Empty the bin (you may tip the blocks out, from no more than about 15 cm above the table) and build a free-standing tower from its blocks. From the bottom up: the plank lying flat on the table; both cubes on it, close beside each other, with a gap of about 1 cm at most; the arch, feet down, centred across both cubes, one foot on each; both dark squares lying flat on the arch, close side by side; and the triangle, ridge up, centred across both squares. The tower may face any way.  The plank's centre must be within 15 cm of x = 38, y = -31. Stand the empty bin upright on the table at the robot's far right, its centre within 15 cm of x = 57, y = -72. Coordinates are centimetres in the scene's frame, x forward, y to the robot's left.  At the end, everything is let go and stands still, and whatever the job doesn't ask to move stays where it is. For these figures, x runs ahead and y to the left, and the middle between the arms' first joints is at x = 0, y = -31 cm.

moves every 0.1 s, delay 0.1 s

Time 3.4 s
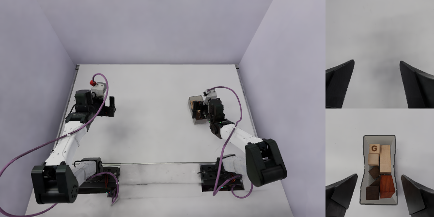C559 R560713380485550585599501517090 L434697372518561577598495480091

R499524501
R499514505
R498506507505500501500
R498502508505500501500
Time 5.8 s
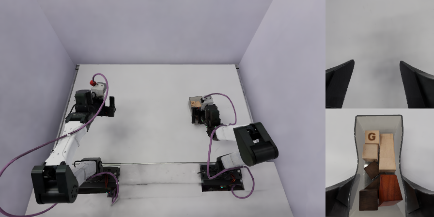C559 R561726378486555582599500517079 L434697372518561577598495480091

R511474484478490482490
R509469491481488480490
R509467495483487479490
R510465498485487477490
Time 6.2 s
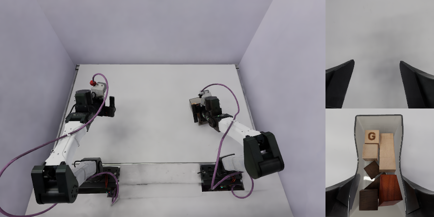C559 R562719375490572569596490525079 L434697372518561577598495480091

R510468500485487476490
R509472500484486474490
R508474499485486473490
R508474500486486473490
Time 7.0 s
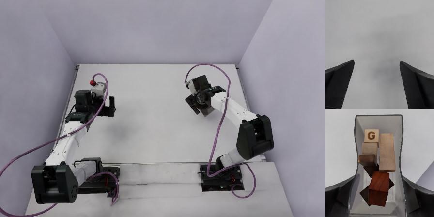C559 R562705379509587548576463553079 L434697372518561577598495480091

R505476502490488470490
R504476502490488469490
R502477503491488468490
R502477503492488468490
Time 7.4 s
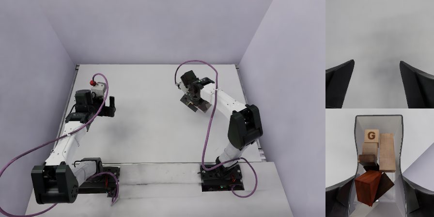C559 R558701382523588542559453566079 L434697372518561577598495480091

R503478502493488467490
R503477502493488467490
R507476501494489466490
R511475501495490466490
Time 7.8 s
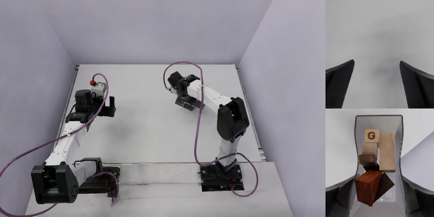C559 R553701384538583540538446575079 L434697372518561577598495480091

R522474498496492466490
R530472496497493466490
R539470494498495466490
R545471492498496466490
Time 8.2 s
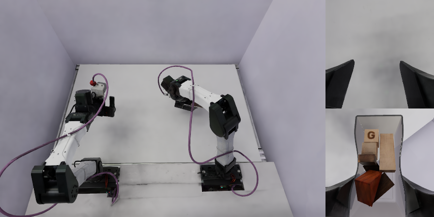C559 R555700385553574541521442579079 L434697372518561577598495480091

R551474488496497465490
R554474488496498465490
R555471489497498466490
R555469491499498466490
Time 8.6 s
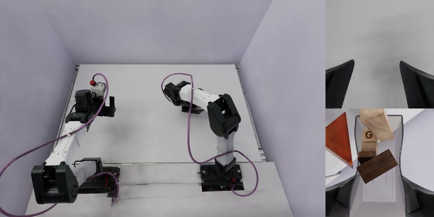C559 R565701382568562539505442582079 L434697372518561577598495480091

R552468490499498468490
R546467491499498471490
R535467494500497476490
R530467495500497479490
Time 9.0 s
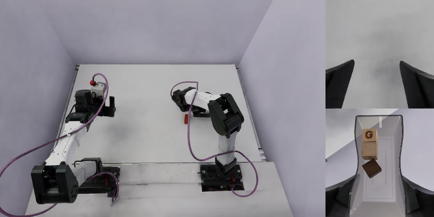C559 R579701378581546536493446584079 L434697372518561577598495480091

R525467496499497481490
R524468496499497482490
R521469496498498483490
R519471496498498485490
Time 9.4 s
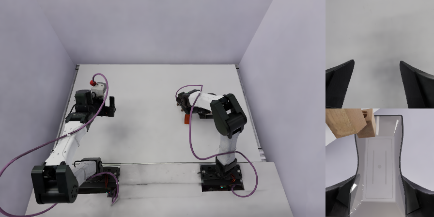C559 R586699376586537536487448584079 L434697372518561577598495480091

R515472497498498486490
R515474496497498487490
R514474495496498488490
R514475494496498488490
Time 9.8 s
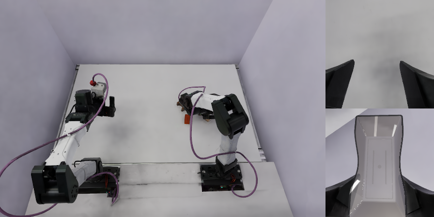C559 R589698376588532535485450585079 L434697372518561577598495480091

R512475495496498489490
R509476497497498490490
R507476499498498491490
R506477499498498491490
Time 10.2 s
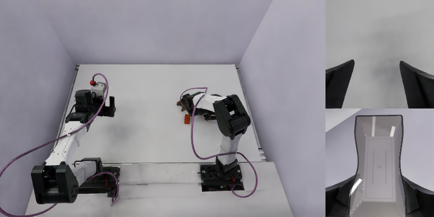C559 R591698375588531535483452586079 L434697372518561577598495480091

R506477498498498491490
R506477497498499491490
R506479497498499492490
R504484498498499493490
